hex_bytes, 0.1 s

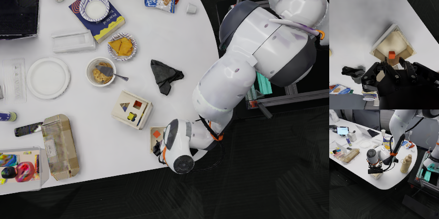R -11 1044 -38, -21 95 21, -71 0 -71, 49. Camera 1135, 0 100 9, 100 0 0

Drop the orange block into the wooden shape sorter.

7F87FF7FB80080080073B
